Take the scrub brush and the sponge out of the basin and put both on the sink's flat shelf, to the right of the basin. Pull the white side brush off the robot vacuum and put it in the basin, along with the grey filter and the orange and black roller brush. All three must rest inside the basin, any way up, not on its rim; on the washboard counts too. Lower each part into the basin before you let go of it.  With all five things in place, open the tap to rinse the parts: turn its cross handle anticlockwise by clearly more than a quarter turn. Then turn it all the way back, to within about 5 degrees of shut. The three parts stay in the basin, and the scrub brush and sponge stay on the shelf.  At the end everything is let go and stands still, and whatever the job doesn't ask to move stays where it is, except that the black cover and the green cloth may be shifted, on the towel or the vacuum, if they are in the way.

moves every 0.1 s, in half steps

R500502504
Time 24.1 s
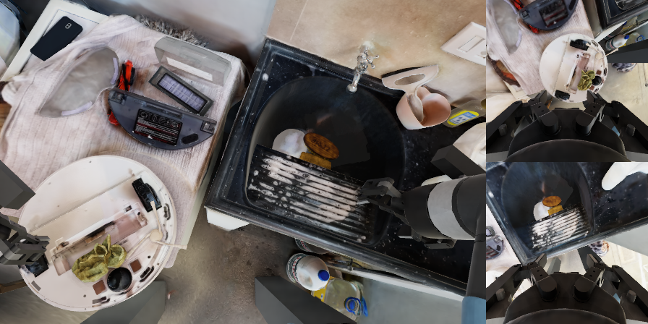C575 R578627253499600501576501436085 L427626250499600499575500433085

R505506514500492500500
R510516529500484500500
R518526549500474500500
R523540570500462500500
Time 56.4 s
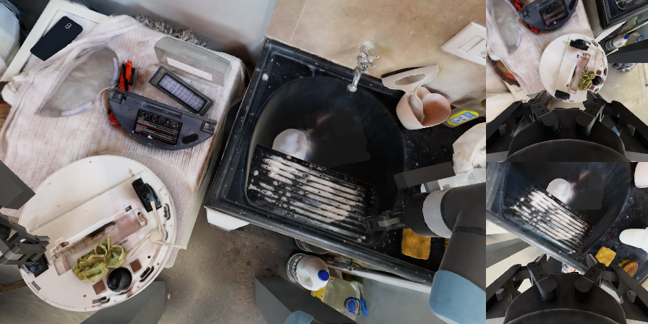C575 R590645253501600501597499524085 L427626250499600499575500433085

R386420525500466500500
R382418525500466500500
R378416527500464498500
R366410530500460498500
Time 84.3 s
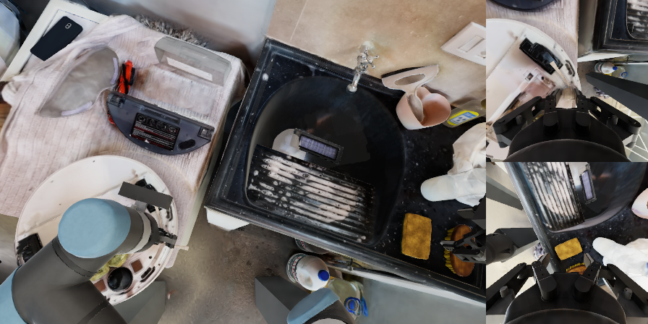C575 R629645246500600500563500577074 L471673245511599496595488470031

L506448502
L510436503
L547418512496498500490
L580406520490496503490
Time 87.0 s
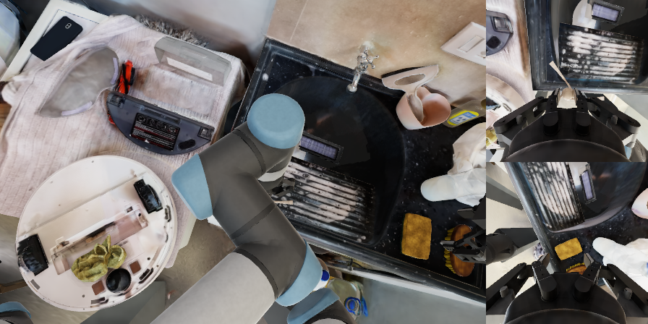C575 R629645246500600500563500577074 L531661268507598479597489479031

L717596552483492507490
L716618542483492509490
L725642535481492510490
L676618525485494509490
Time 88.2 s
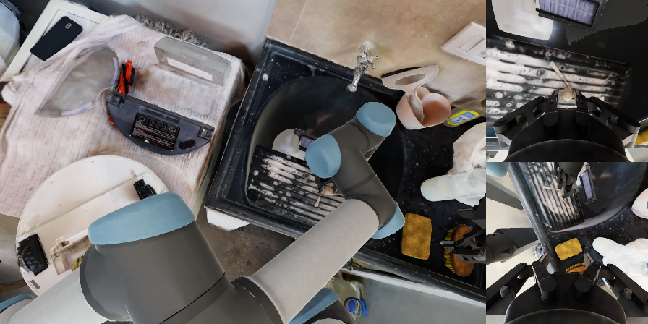C575 R629645246500600500563500577074 L585698275500594465599495487030

L508512499
L504506500
L502504500
hold
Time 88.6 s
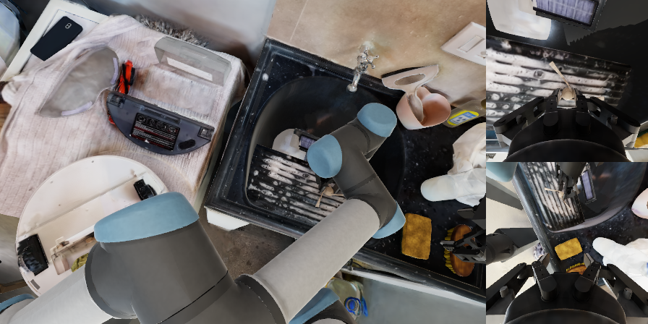C575 R629645246500600500563500577074 L585699274500593464599495487030

hold
hold
hold
hold
L498500500500500500522
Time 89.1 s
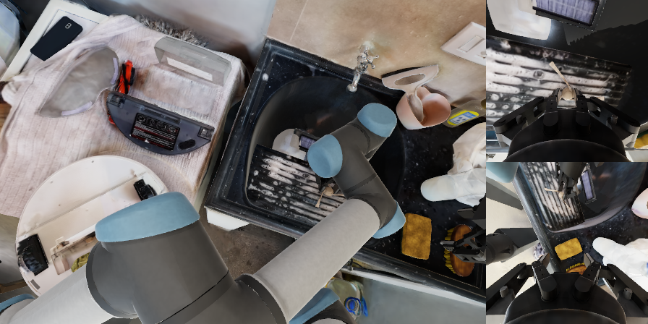C575 R629645246500600500563500577074 L585699274500593464599495487030

L498498500500500500522
L489460517502500500522
L481422534502500500522
L448398550506500504522
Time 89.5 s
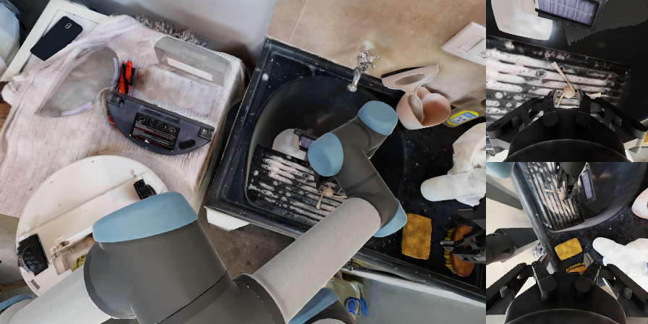C575 R629645246500600500563500577074 L585698275499593464599495487045

L417384565510502505507
L391382571515502507500
L408410557512502505500
L398412556514502505500
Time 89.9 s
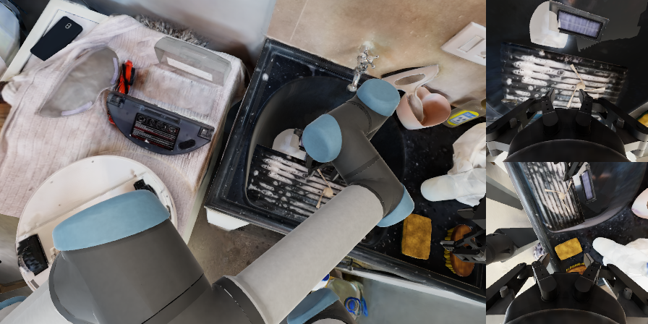C575 R629645246500600500563500577074 L576685282497595468599498486052

L390414559517502507500
L377406564517504507500
L365400569519504509500
L394420554515504507500
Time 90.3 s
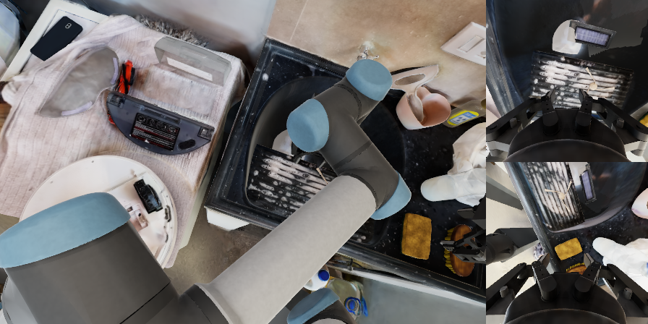C575 R629645246500600500563500577074 L561673290494597475599502484052

L390418555515502507500
L421440540510502505500
L442456529508502503500
L463472517
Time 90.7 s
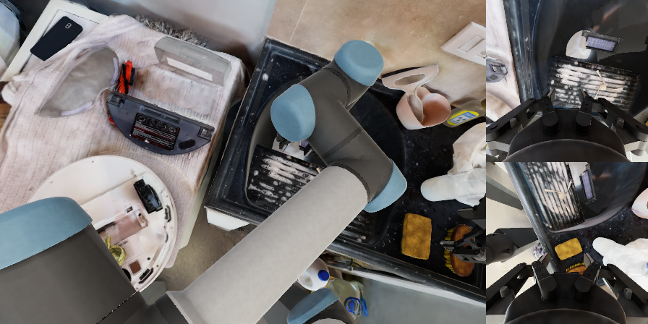C575 R629645246500600500563500577074 L551666295491597479599505484052

L479484510
L488490505
L492494505
L494494502
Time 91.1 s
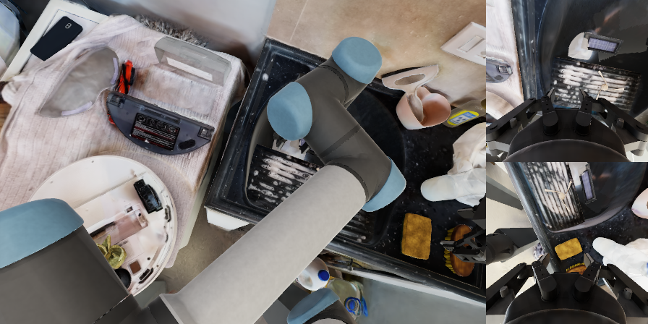C575 R629645246500600500563500577074 L550665295491598480598506483052

L496496502
hold
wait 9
L483506519
L429520574506500500500
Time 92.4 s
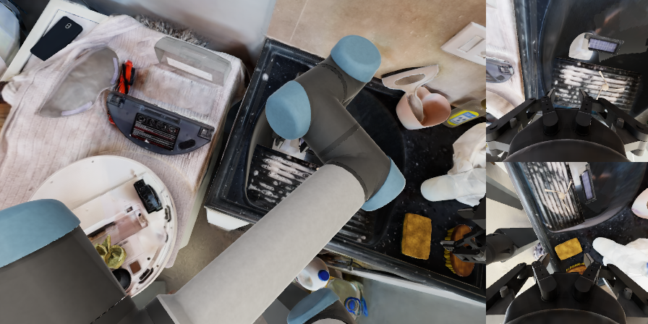C575 R629645246500600500563500577074 L549664296491598481598506483052

L345538644514502499500
L354536636514502499500
L268552688520504500500
L311542645514502501500
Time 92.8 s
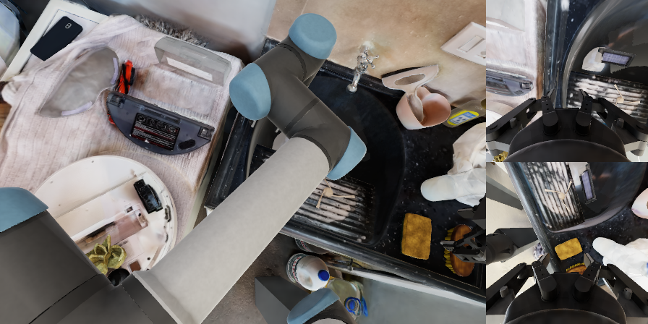C575 R629645246500600500563500577074 L531669313492599486598506483052

L223552682520504504500
L278540639516502505500
L327530602512502505500
L255538621515502509500
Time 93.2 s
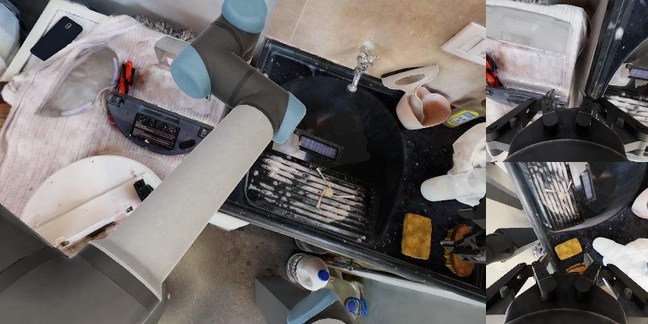C575 R629645246500600500563500577074 L507673329490599492598508482052

L304530591511502507500
L210540613515502513500
L266534584513502511500
L210540585513502515500
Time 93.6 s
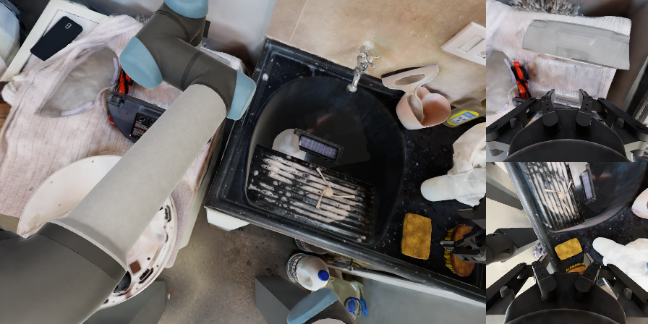C575 R629645246500600500563500577074 L476677343486599499597513482052

L278530557509502511500
L259530551509502513500
L294524536507500512500
L347520524505500510500
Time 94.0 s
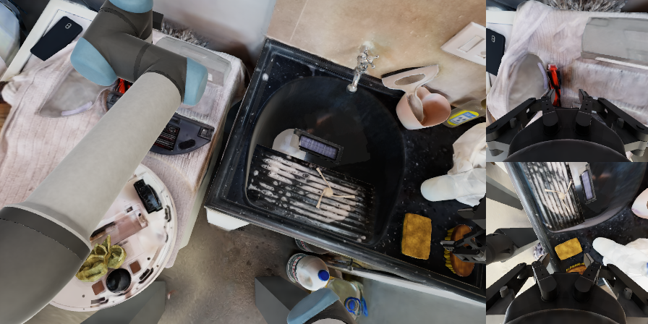C575 R629645246500600500563500577074 L449681350481598503597519482052

L399514512502500506500
L442510504
L470506502
L484504501
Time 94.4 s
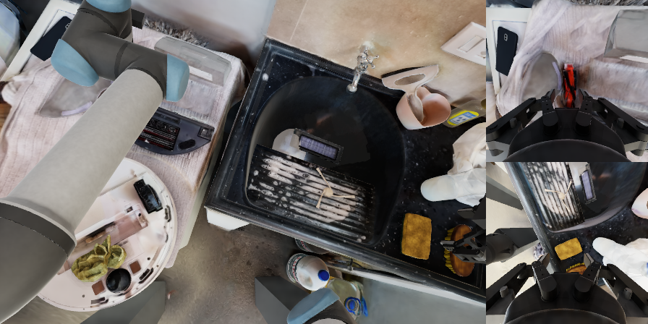C575 R629645246500600500563500577074 L440682351480598503596520482052

L492504501
L494504500
L498504498
hold
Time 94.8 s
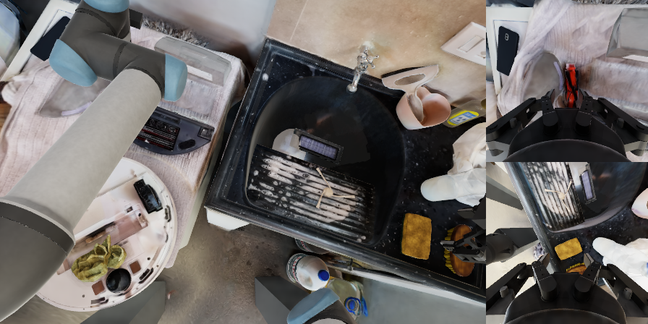C575 R629645246500600500563500577074 L439682351480598503596521482052

hold
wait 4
L504524500
L508572497500498500500
L510598495500496500500
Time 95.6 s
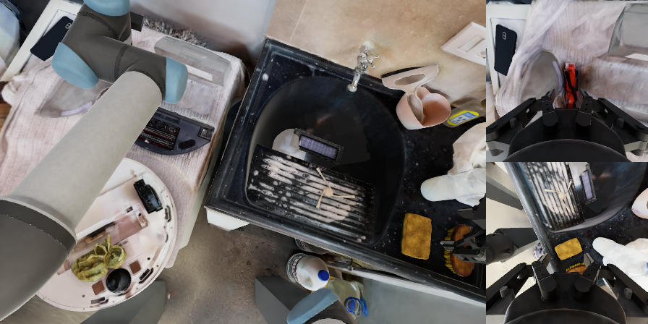C575 R629645246500600500563500577074 L439685351479598503596521483052

L508586495
L506564498
L504536498
L504518500
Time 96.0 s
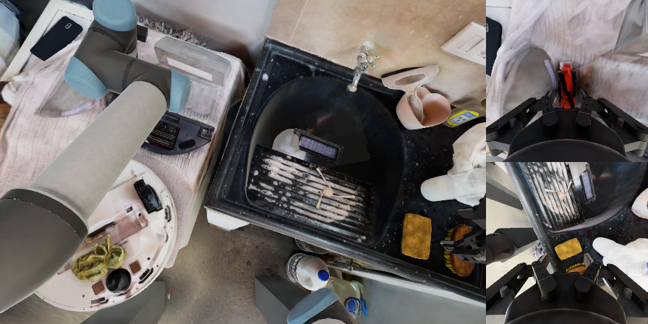C575 R629645246500600500563500577074 L440694350479598503596521484052

L502510500
L502506500
hold
hold
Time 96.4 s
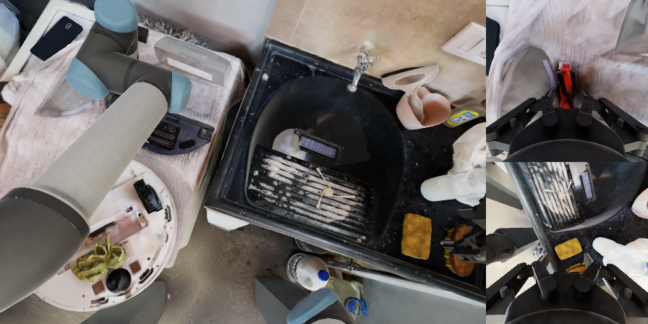C575 R629645246500600500563500577074 L440695350479598503596521484052

L500500500500500500460
L500500498500500500460
L500500498500500500460
hold
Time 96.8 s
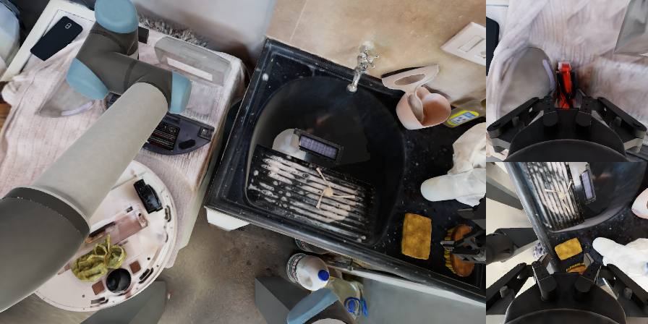C575 R629645246500600500563500577074 L440695350479598503596521484037

L500498500500500500460
L500496498500500500470
L498492494500500500471
L498496496500500500472
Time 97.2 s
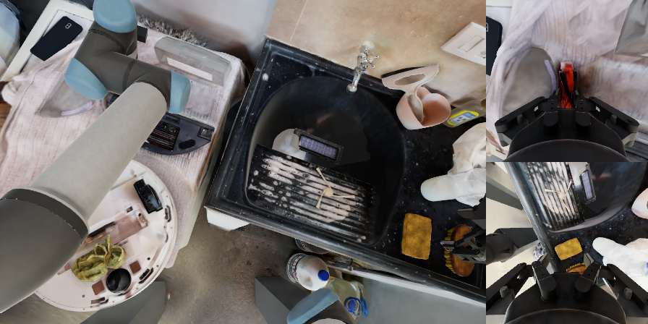C575 R629645246500600500563500577074 L439694350479598504596521484028

L496496496500500500472
L498496496500500500473
L498496496
L498496496
L498496496
L498496496
L498496496
L498496498
L498496498
L498496498
L499494510
L502492522502500500490
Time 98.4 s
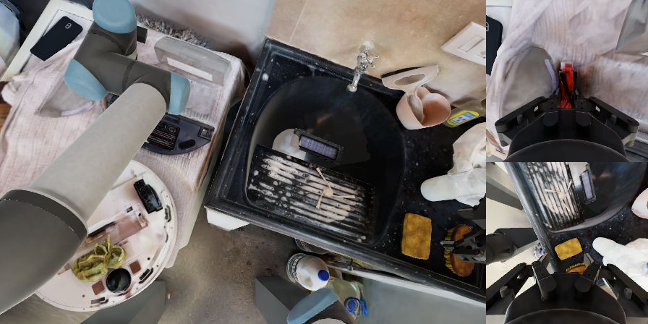C575 R629645246500600500563500577074 L439694350479598504596521484028

L503490534
L505488542504500498490
L506486548506500498490
L506486550506500498490
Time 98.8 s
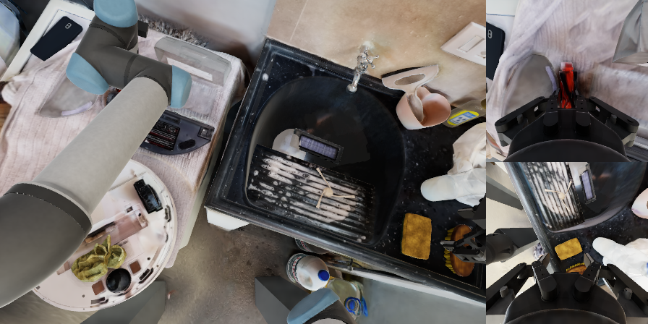C575 R629645246500600500563500577074 L440693354479598505597521485028

L506486552508500499490
L506486552508500499490
L503488542
L503486542
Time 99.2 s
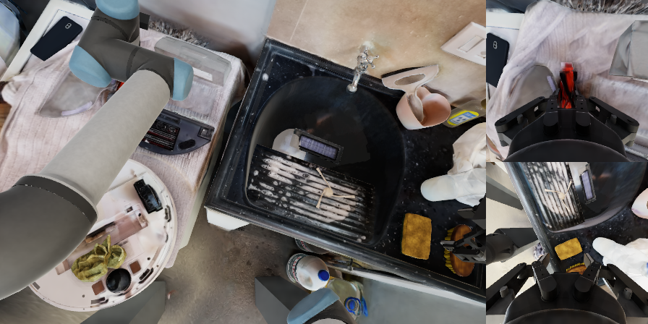C575 R629645246500600500563500577074 L441692359480598507597521485028

L503486542506500500490
L504486546
L504486550506500500490
L504486552506500500490
